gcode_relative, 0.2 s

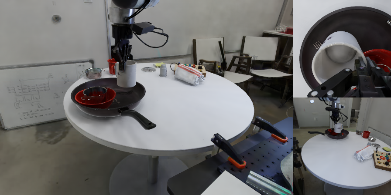R 609 190 167, 0 3 -100, -62 78 3, 7. Camera -36 470 399, 76 -46 -46, -51 -86 2

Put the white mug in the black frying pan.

G91 G1 X-0.4 Y0.7 Z-18.0 A0.0 B-0.3 C1.0 S0.0
